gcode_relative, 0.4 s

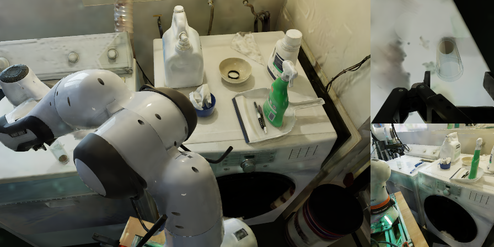R 237 609 187, 3 16 -99, -98 18 0, 72. Camera -123 -5 979, 57 19 -80, 31 -95 -1

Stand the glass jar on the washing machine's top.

G91 G1 X2.3 Y6.6 Z-42.4 A0.0 B0.0 C0.0 S71.0
